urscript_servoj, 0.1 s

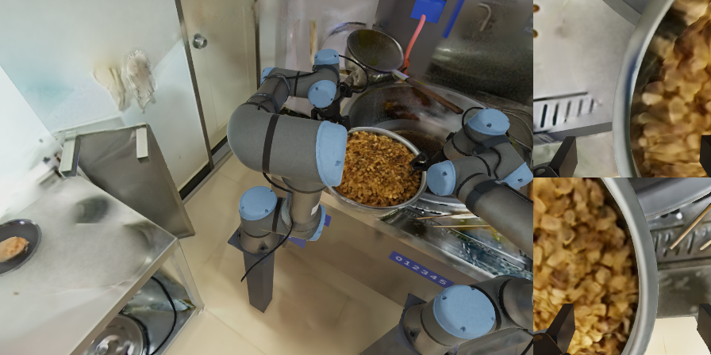R joints -44 -70 -127 -63 92 56, 348 -117 180, 10 15 -98, -18 -97 -17, 88. L joints -72 -76 -121 -75 78 25, 404 235 172, 4 -20 -98, -14 -97 20, 88. Camera -443 -9 963, 54 33 -77, 53 -85 0
servoj([-0.7670, -1.2210, -2.2121, -1.0981, 1.6027, 0.9801]) # right
rq_move(0) # right
servoj([-1.2568, -1.3238, -2.1096, -1.3015, 1.3631, 0.4353]) # left
rq_move(0) # left

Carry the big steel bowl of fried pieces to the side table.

rq_move(118) # right
servoj([-1.2535, -1.3264, -2.1125, -1.3001, 1.3587, 0.4387]) # left
rq_move(118) # left
